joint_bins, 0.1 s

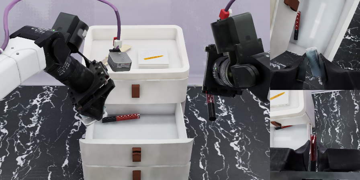R joints 25 82 83 -36 18 22, 384 -169 275, 84 4 -54, -3 -99 -13, 15. L joints -23 107 105 -57 24 40, 389 86 201, 26 -57 -78, -93 -35 -6, 30. Camera -241 5 737, 80 -1 -60, 0 -100 1

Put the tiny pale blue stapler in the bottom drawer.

137 144 137 134 134 125 23 143 126 128 118 134 143 20
